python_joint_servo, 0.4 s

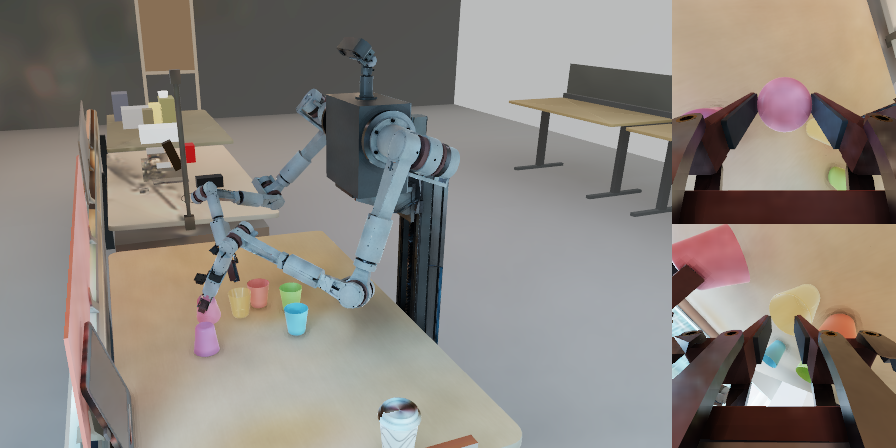R joints 129 -73 -119 -81 68 94 58, 475 -93 130, -8 60 -79, -45 -73 -51, 26. L joints -111 -86 133 -95 -37 74 -16, 588 30 121, 15 -60 -78, -54 -71 45, 57. Torso joints 623. Base. Head 0 50. Camera 806 1665 956, -34 -87 -34, -93 37 0
right.servo_j([2.253, -1.266, -2.073, -1.418, 1.187, 1.649, 1.017])
right.gripper.move(0.026)
left.servo_j([-1.933, -1.499, 2.324, -1.663, -0.643, 1.288, -0.279])
left.gripper.move(0.057)
torso.move(0.623)
base.move(0.000, 0.000, 0.000)
head.move(0.000, 0.874)

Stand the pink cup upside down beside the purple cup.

right.servo_j([2.317, -1.284, -2.161, -1.472, 1.087, 1.719, 1.049])
right.gripper.move(0.028)
left.servo_j([-1.987, -1.523, 2.415, -1.627, -0.541, 1.342, -0.288])
left.gripper.move(0.016)
head.move(0.000, 0.871)
